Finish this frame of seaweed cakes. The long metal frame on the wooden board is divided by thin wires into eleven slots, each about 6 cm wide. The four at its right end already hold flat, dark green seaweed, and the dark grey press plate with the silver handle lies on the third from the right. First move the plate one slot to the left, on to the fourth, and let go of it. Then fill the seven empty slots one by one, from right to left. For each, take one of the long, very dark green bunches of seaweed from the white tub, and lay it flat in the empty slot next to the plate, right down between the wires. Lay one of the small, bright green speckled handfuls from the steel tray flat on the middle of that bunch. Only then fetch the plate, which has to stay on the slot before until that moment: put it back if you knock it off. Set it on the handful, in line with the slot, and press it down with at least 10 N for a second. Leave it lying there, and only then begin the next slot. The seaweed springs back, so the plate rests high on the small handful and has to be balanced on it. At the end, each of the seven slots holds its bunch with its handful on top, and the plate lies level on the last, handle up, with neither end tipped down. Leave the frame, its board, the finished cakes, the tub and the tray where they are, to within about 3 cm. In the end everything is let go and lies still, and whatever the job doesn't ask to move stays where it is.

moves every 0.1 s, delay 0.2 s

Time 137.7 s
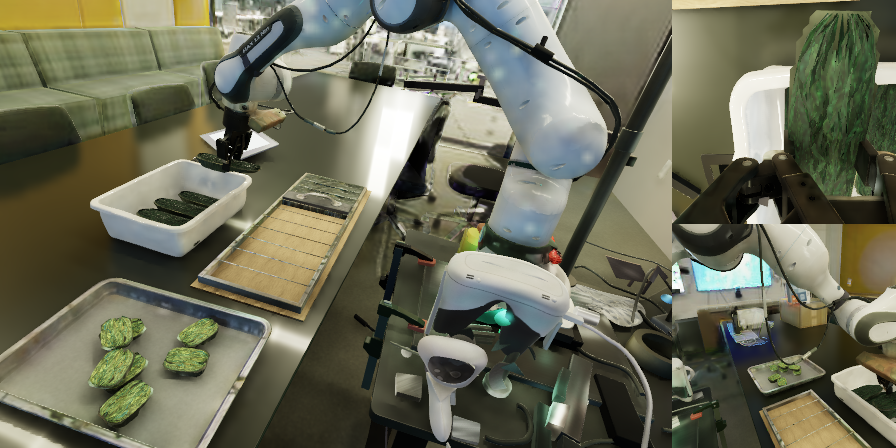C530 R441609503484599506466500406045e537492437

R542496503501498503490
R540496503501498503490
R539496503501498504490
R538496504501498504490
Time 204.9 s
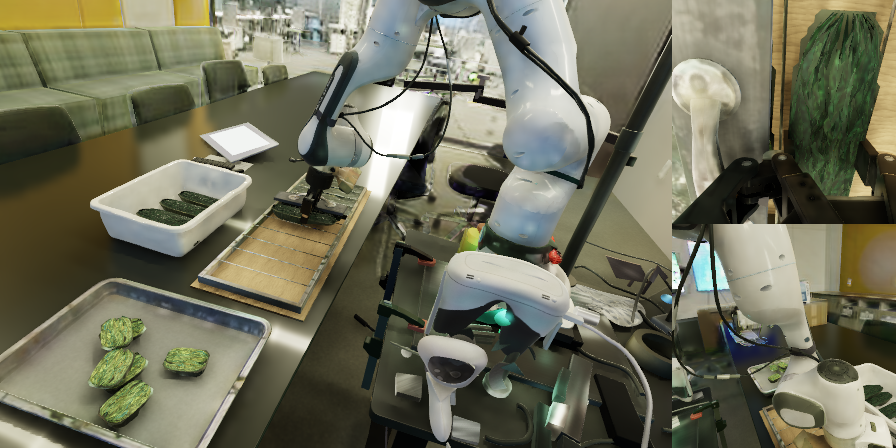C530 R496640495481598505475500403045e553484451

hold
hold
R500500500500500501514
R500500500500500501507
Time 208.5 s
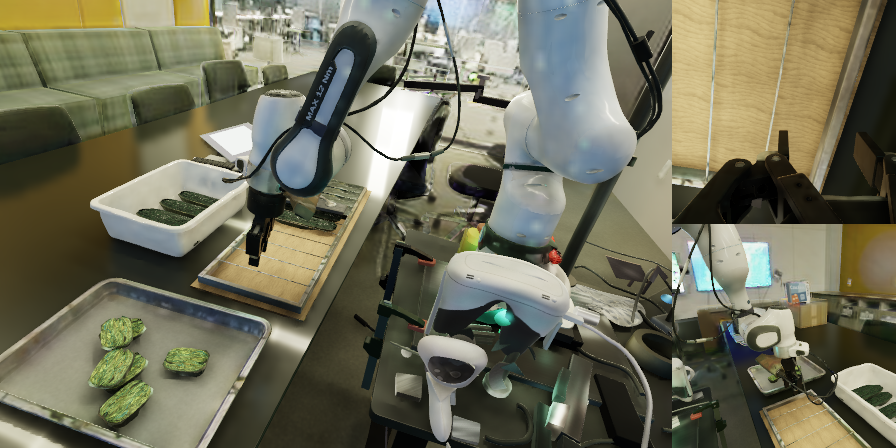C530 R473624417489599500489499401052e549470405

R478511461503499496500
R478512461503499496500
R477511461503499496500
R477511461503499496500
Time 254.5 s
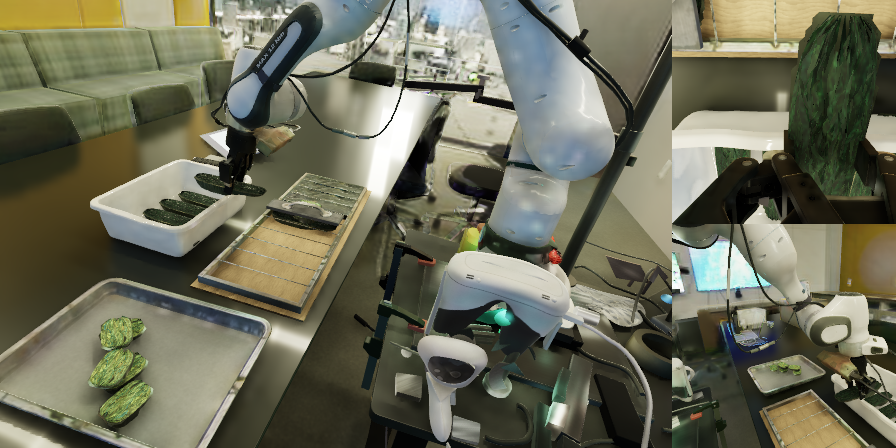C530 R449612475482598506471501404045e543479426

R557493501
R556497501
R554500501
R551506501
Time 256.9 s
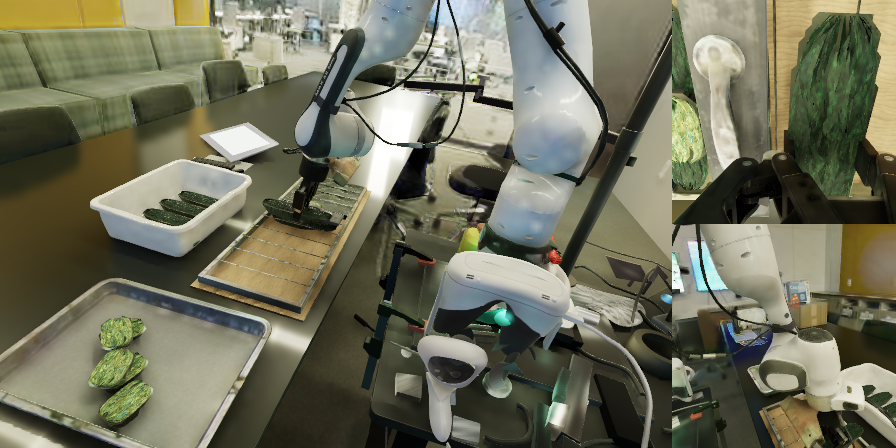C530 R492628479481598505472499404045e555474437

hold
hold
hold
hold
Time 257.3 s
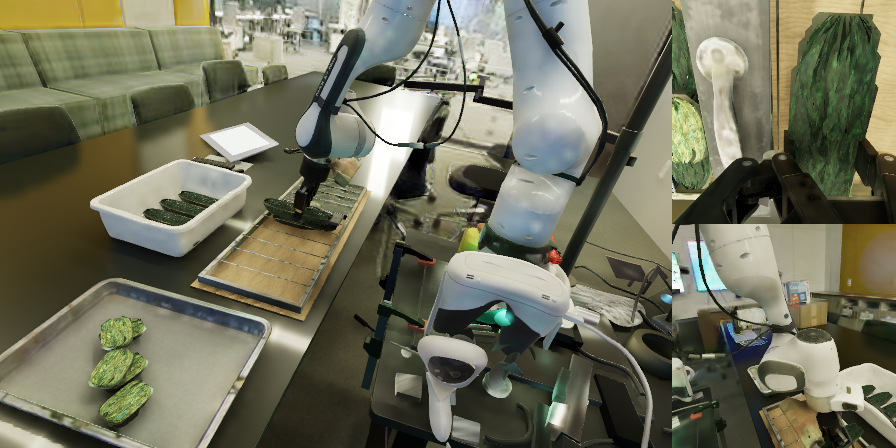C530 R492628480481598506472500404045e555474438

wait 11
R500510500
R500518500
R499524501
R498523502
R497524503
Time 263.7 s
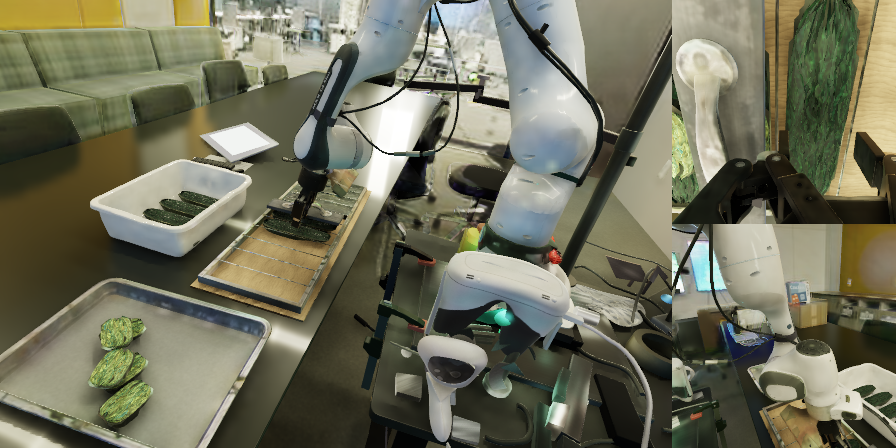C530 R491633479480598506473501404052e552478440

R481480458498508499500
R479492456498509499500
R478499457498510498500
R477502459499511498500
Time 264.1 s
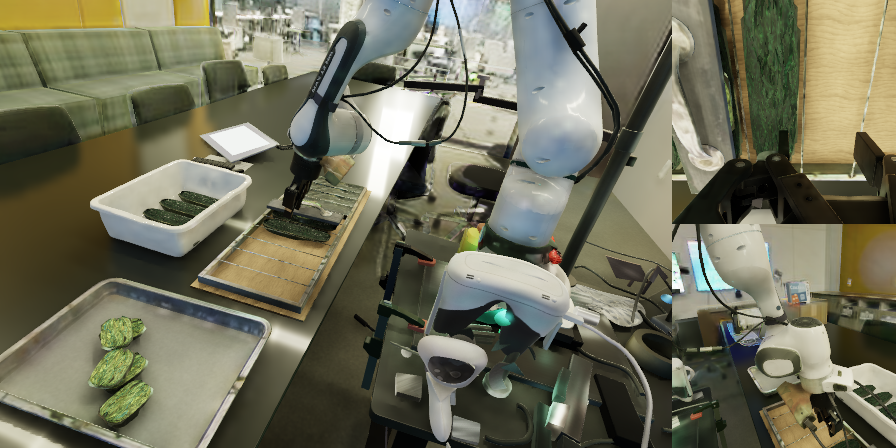C530 R486623471480598507469500405052e554471430

R475503461499511499500
R472503461499510499500
R471504463499510499500
R469505464499510499500
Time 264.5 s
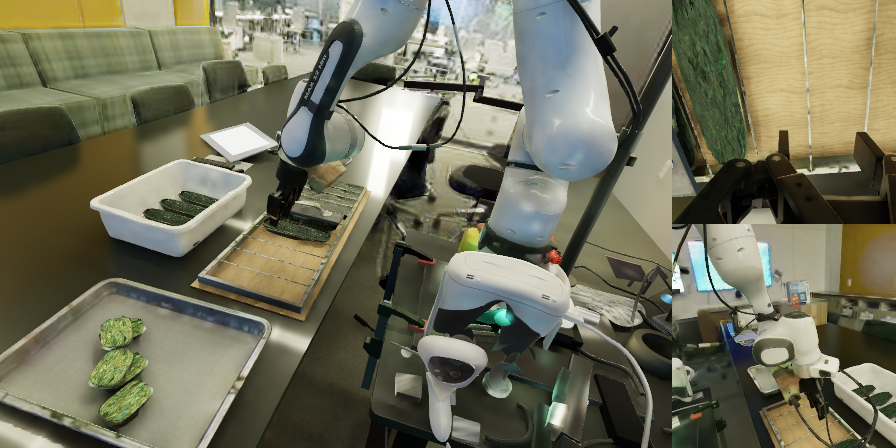C530 R480622458481598507461499408052e551470420

R468507465500510499500
R467509465500510498500
R466510465500510498500
R465511465500510498500
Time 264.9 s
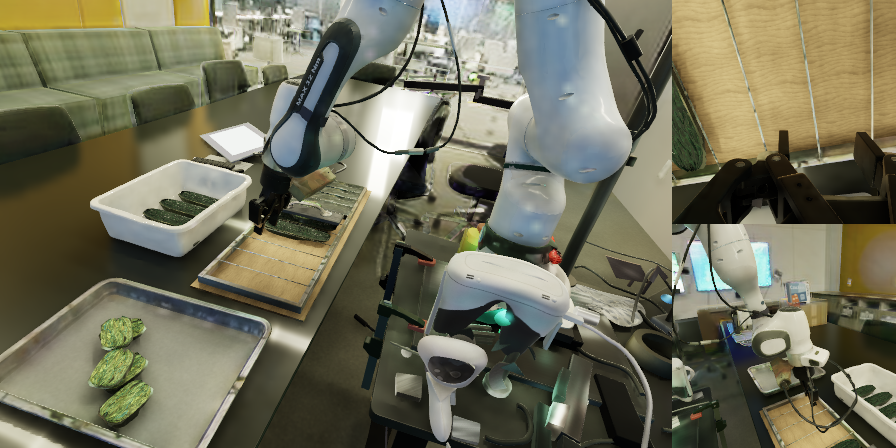C530 R472621443481598508452498412052e548471410

R465510465501510498500
R465510466501510498500
R465510465501510499500
R464510465501510499500
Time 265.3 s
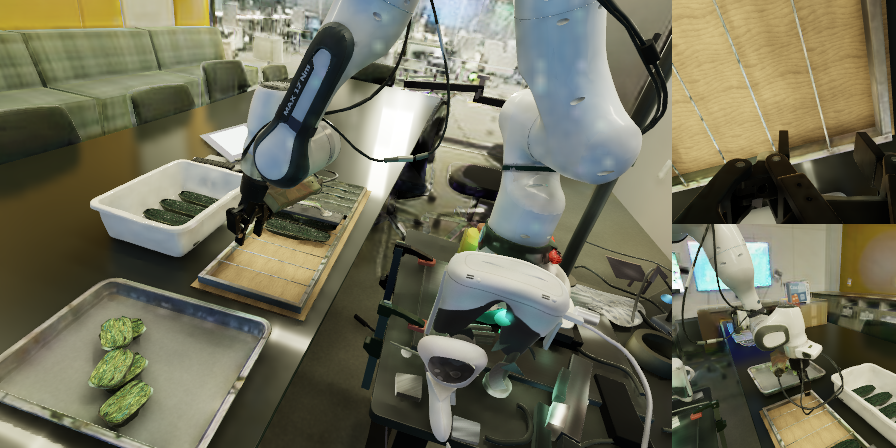C530 R465621431483598508444497417052e546473402

R465510465501510499500
R464510465502510498500
R464510464502509498500
R463510463502509498500
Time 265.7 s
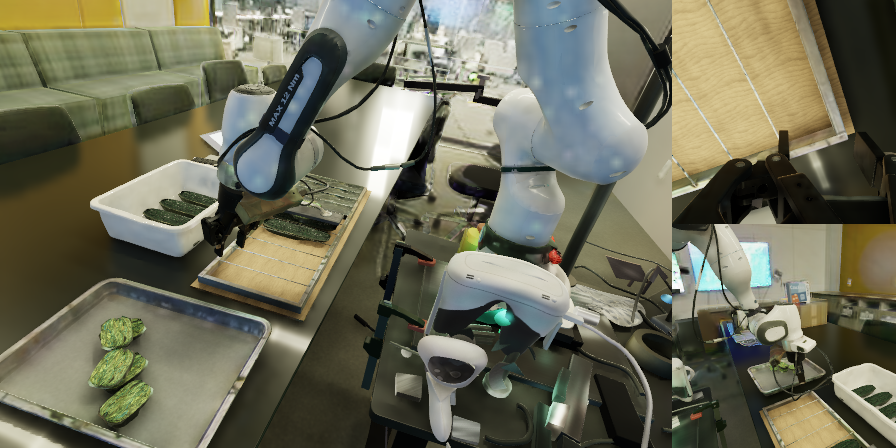C530 R457622419484598508436496423052e544476393

R463511463502509499500
R463511463502509499500
R464511463502509499500
R464511462502509499500
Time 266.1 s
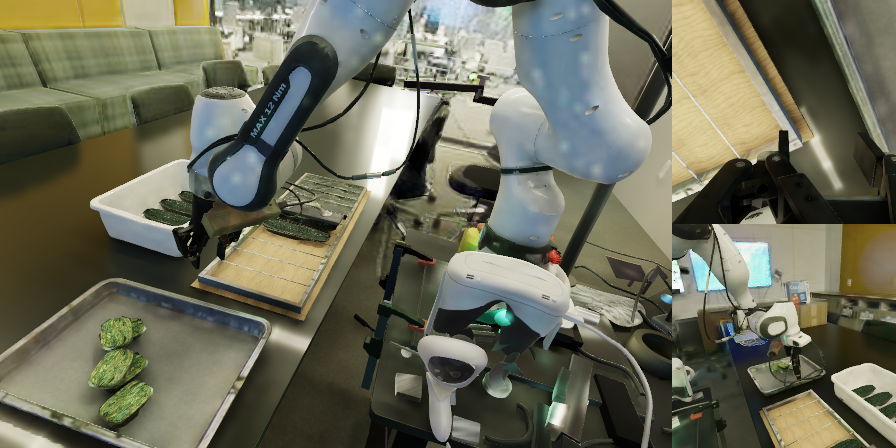C530 R450622409486599509430496429052e542479387

R463511461502509499500
R463511460502509499500
R463511460502509499500
R464511459502509499500
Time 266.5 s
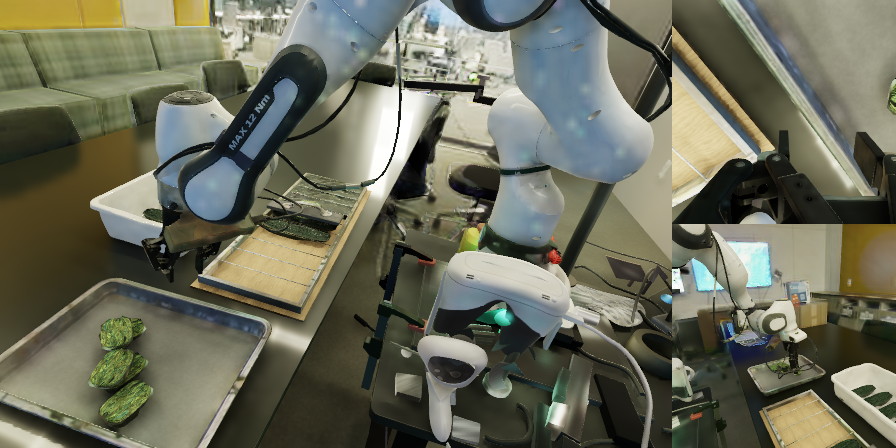C530 R441622396487599509423496437052e540485380

R464512459503508499500
R472512470503506499500
R474512472503505499500
R476512474502505499500
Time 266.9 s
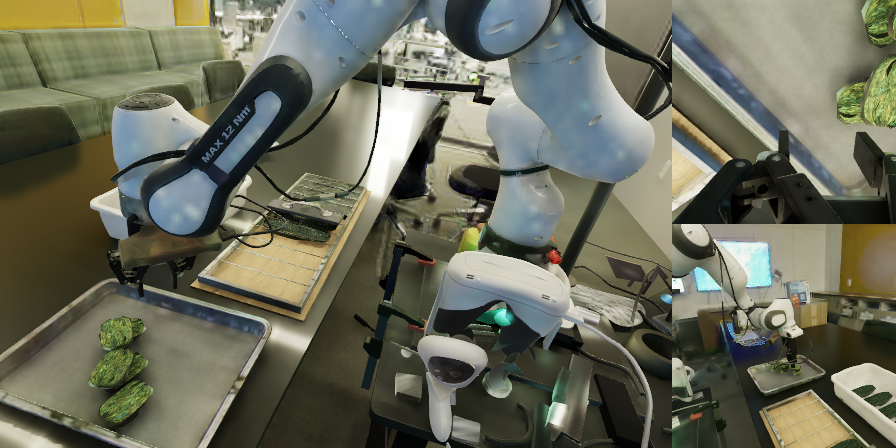C530 R433622384489599510417496444052e537491375

R477511474502505499500
R482511479502503499500
R484511480502503499500
R486511481502502499500
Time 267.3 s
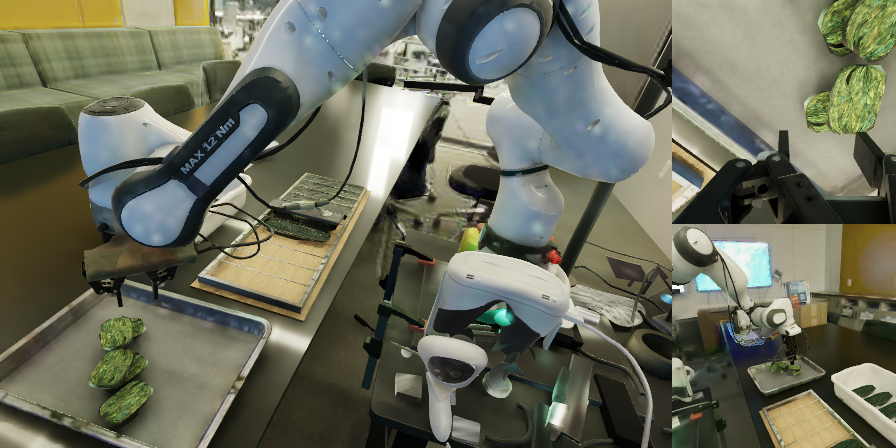C530 R428623378490599510414496449052e536496372

R487511481502502499500
R488511482503502499500
R489511483503502499500
R490511484
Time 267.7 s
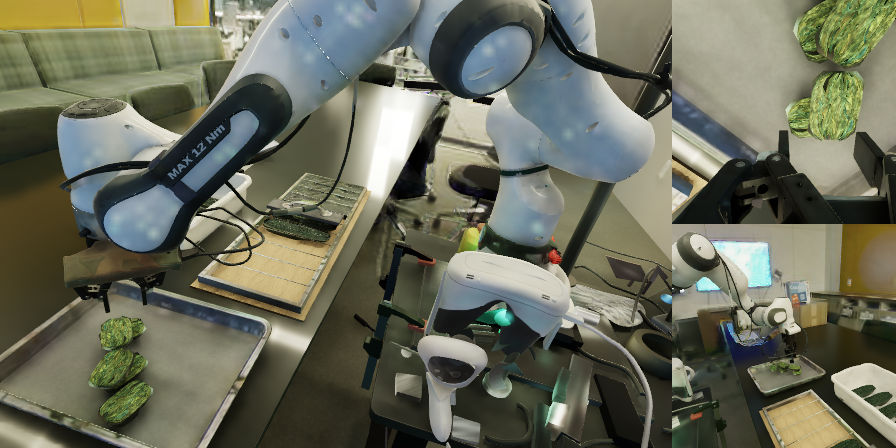C530 R425623374490599510413496451052e534499371

R491511484
R491511484502501499500
R493510486
R495510489
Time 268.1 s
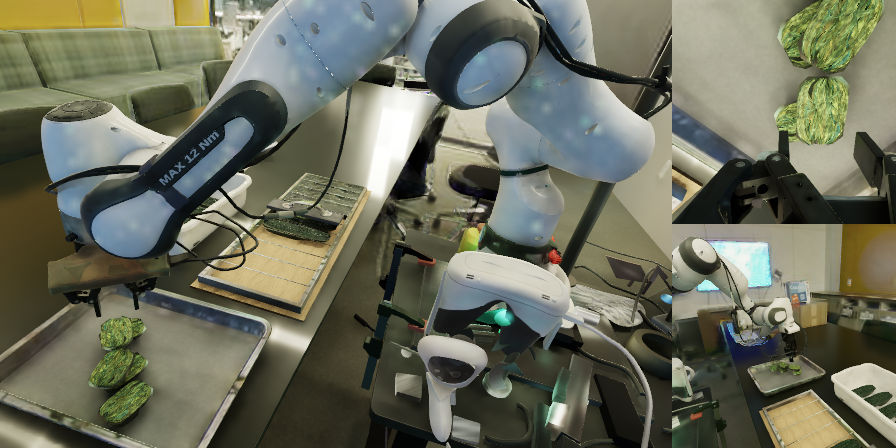C530 R423623372490599511412497453052e534501370

R496510491
R498511492
R498511491
R499511491
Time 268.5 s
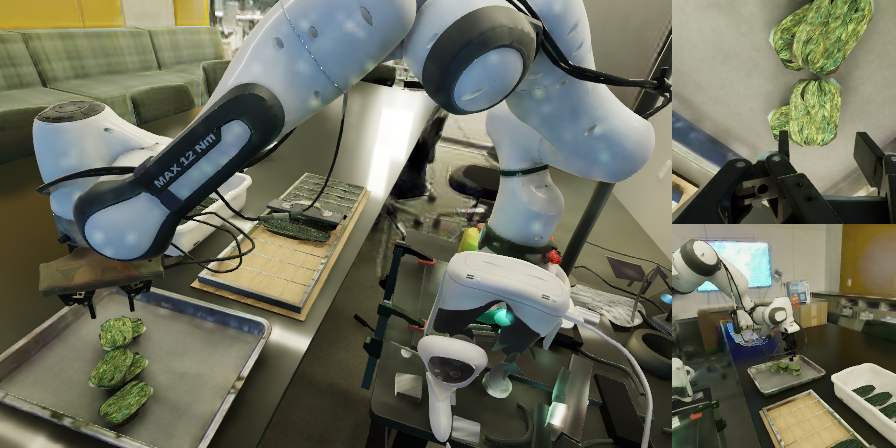C530 R422623371491599511411497454052e533503370

R498509492
R498507495
R498503498
hold
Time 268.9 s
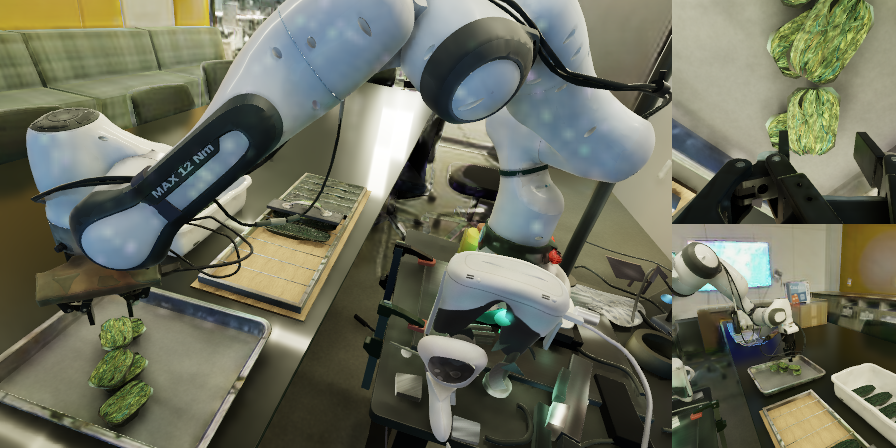C530 R422625369491599512411498454052e533505369

R500498501
R501498501
R502498500
R502499499
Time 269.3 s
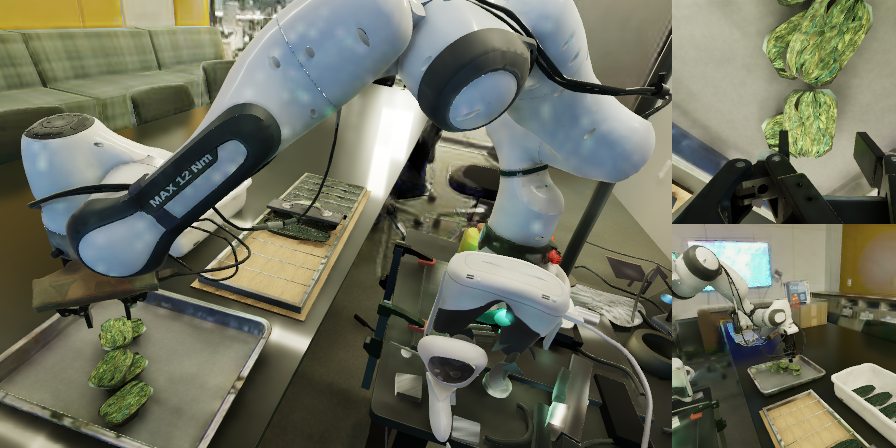C530 R421626369491599514412498453052e532506368

R502499499
R502499499
R502499499
R502499499
R502499499
R502499499
R502499499
R502499499
R502499499
R502499499
R502499499
R502500500
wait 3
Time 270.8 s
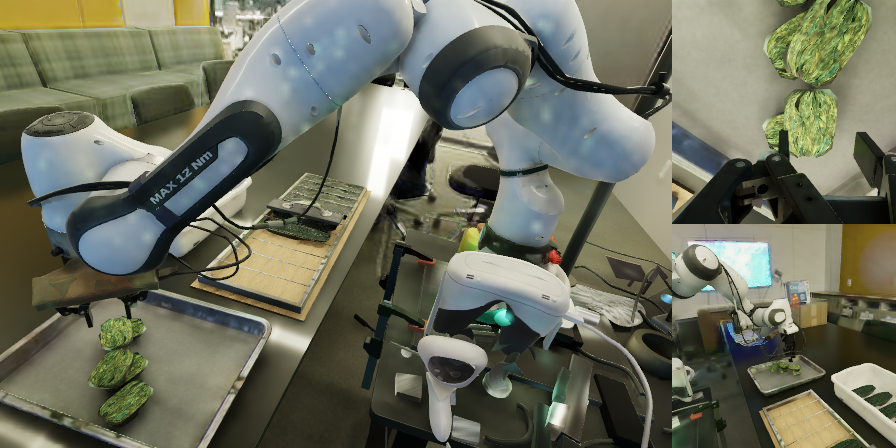C530 R421625369491599513411498454052e532506368

hold
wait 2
R497506502500499500513
R496511505500499499513
R494519507500499499510
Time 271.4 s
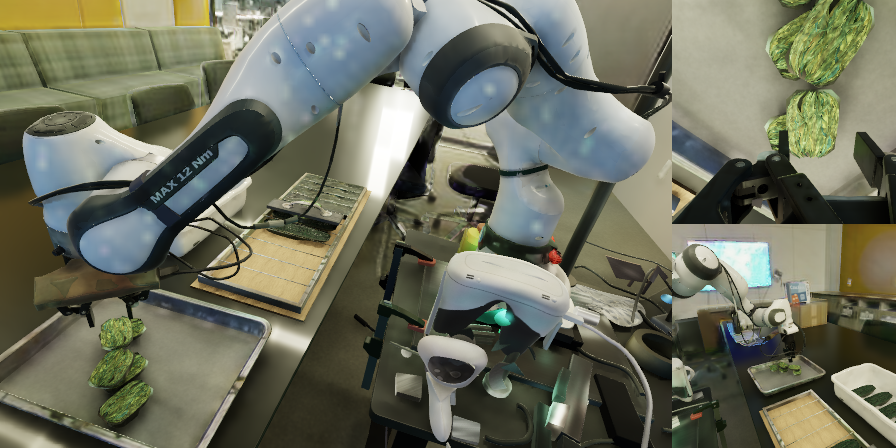C530 R422626369492599513411499454053e532506369

R493524508
R491527507
R489522504
R487521502
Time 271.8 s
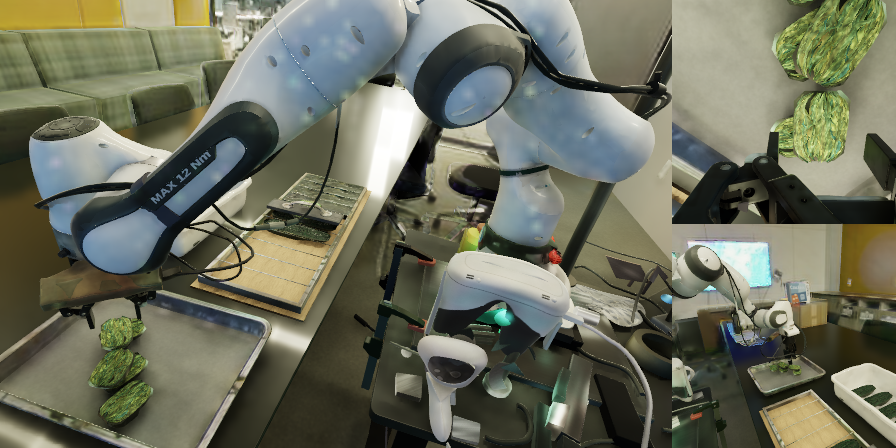C530 R423629371494599512411500455065e531507370

R486519501501498502500
R486518500501498502500
R487518501501498502500
R487518501501498502500
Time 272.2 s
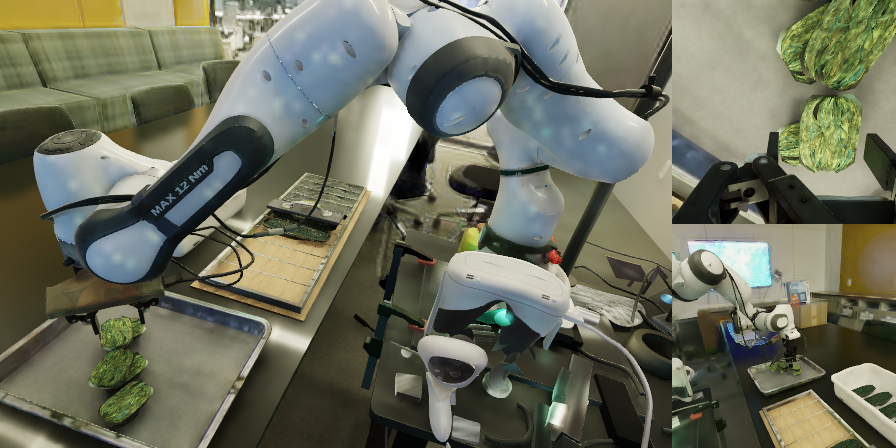C530 R423633372495599512411501455065e530509371

R487518501501498502500
R487517500501498502500
R487514500500498503500
R487512500500498503500
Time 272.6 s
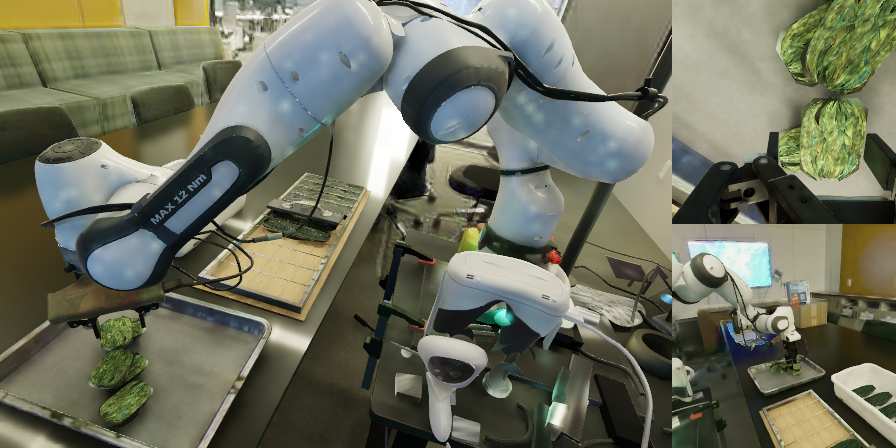C530 R423635372495599513411501455065e529511371

R488510500500498502500
R489509500
R489508499
R490508499
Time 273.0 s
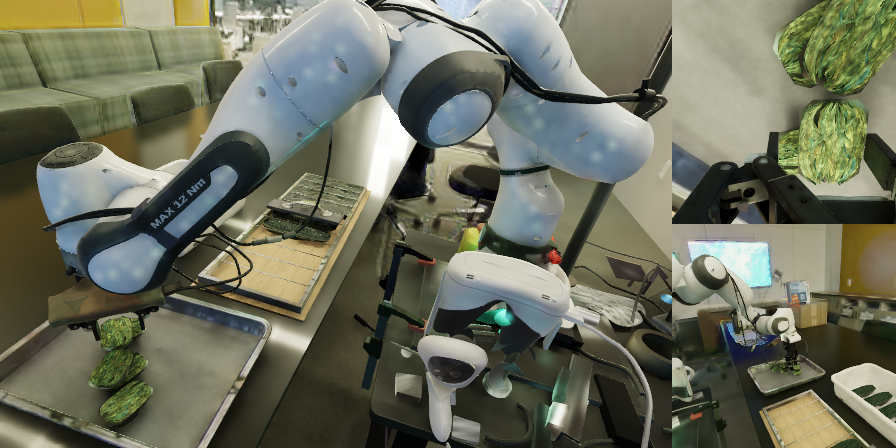C530 R422637372495599512411501455065e529513371

R491508500
R493506500
R495504501
R497500501
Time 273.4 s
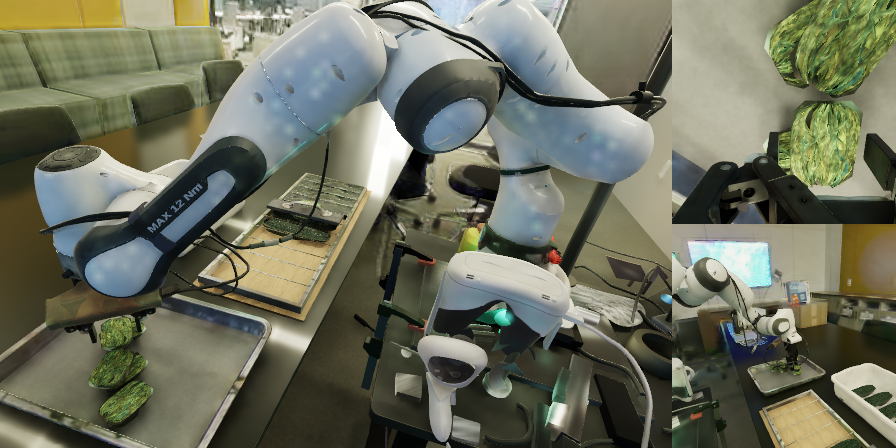C530 R420638372494599512411500454065e528515371

R499498501
R501497501
R502498501
R503498501
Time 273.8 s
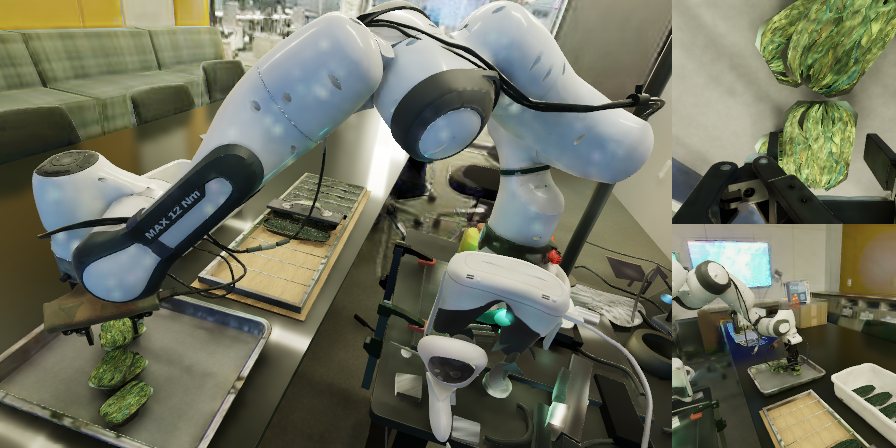C530 R419639372493599512412499453065e527517371

R503499500
R503499500
R503499500
R503499500
R503499500
R503499500
R503499500
R503499501
R502499500
R501498500
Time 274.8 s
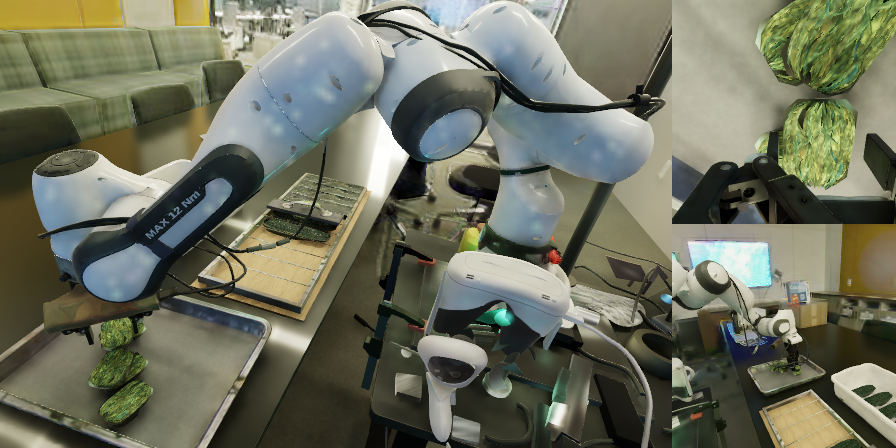C530 R419639372493599513412500453065e527517371

R501498500
R501498500
R501498500
hold
R500499499500500500460
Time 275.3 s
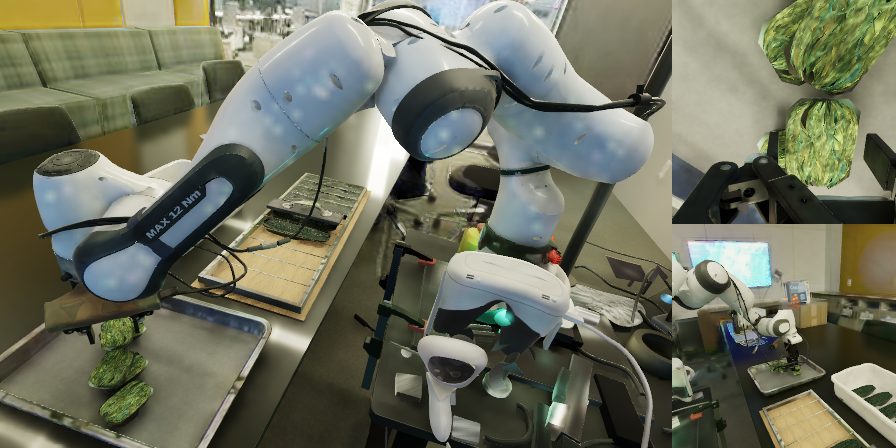C530 R419639372493599513412500453065e528516371

R500500499500500500460
R500500499500500500460
R500500500500500500460
R500500500500500500460
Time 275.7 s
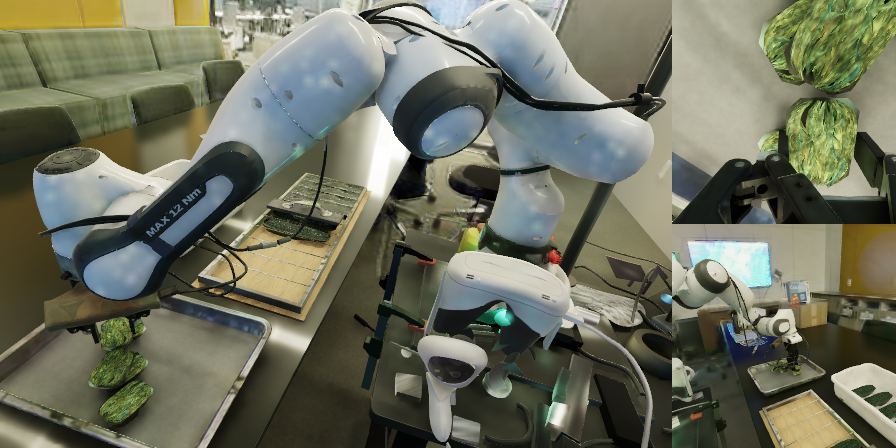C530 R419638372493599512412500453048e528516371

R500500500500500500463
R500492500500500500463
R500485500500500500463
R500471501
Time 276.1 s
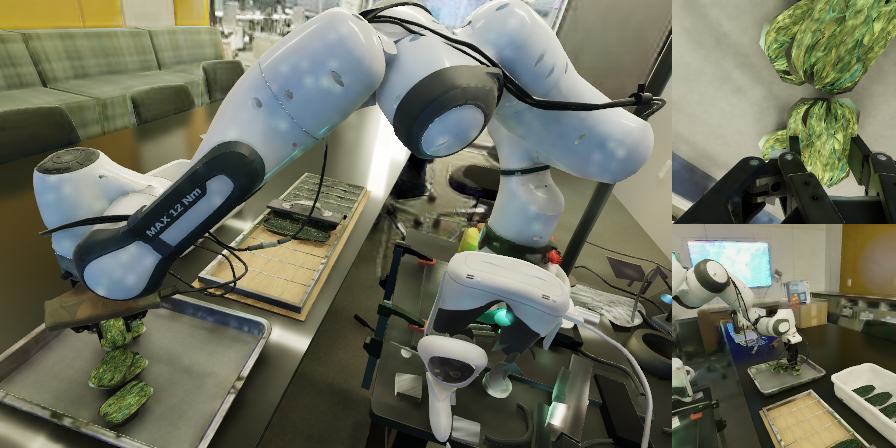C530 R419638372493599512412500453038e528515371

R502459503
R510456512501498499490
R518458521501495499490
R527471532502493498490
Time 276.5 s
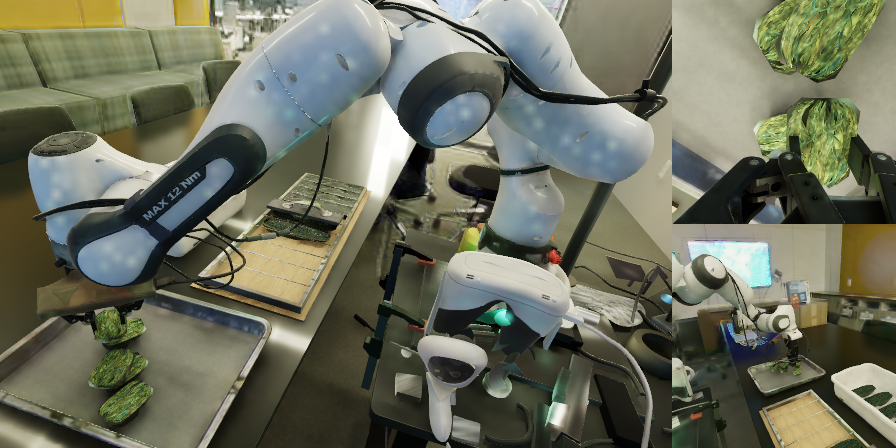C530 R418633372492599512411498454038e529512371

R531483539502492498490
R532493543502491499490
R531497543502490500490
R530498543502490500490
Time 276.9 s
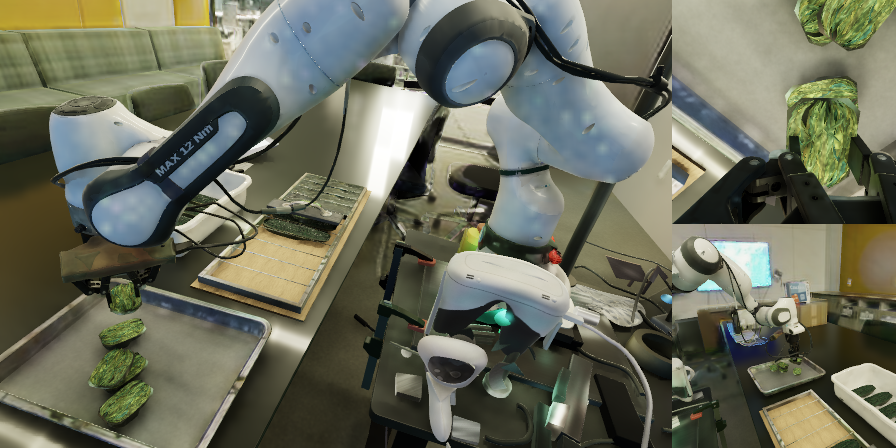C530 R424623380492599511414499449038e533501373

R529496542501490501490
R527495540501489501490
R527494539500489501490
R526494538500489501490
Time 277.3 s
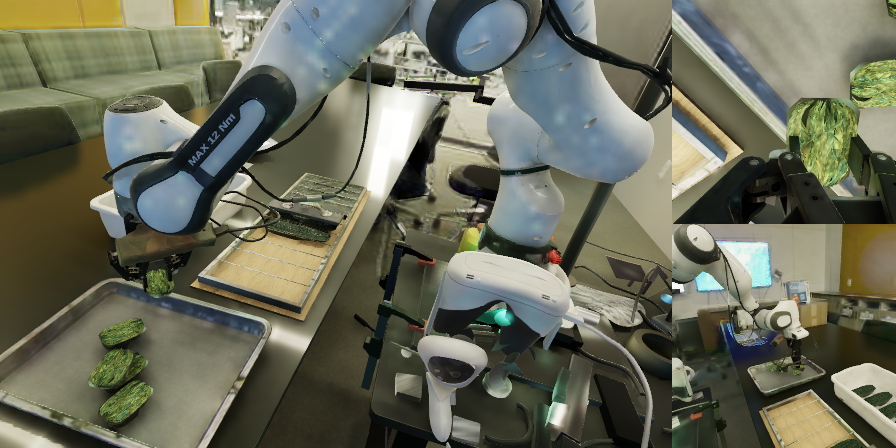C530 R432625393492599512419500442038e535494377

R525494538500489501490
R524493538500490501490
R523493538500490501490
R522493539500490501490
